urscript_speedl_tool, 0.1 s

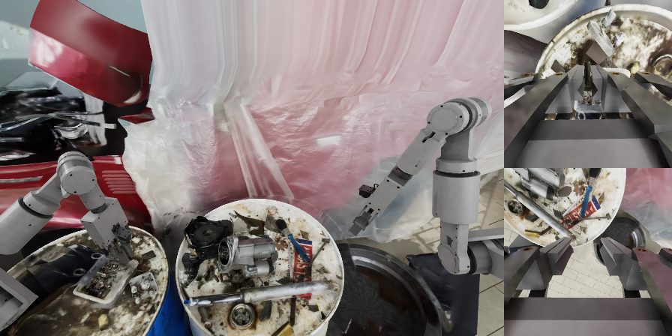R 295 518 454, -15 98 15, 71 0 71, 41. L -398 653 451, 4 100 -1, -23 0 -97, 8. Base. Camera 786, -1 58 82, 100 1 0

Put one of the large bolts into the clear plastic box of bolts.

speedl(in_tool([0.000, 0.000, 0.000, 0.00, 0.00, 0.00]), a=5) # right
rq_move(116) # right
speedl(in_tool([-0.077, 0.016, -0.001, -0.03, -0.11, -0.09]), a=5) # left
rq_move(255) # left
set_base([0.000, 0.000, 0.01])
